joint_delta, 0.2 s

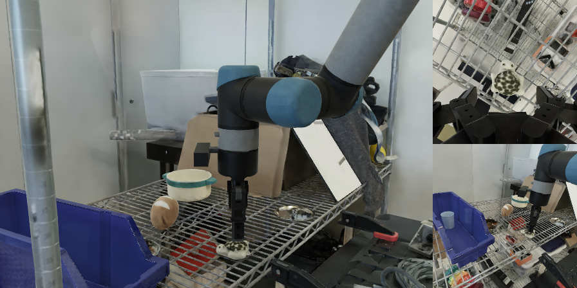R joints -190 -65 122 -147 -90 -50, 505 45 58, 0 0 -100, 64 -76 0, 82. Camera 61 604 368, 65 -73 -20, -75 -67 0

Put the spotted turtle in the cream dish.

R499532503464500500501
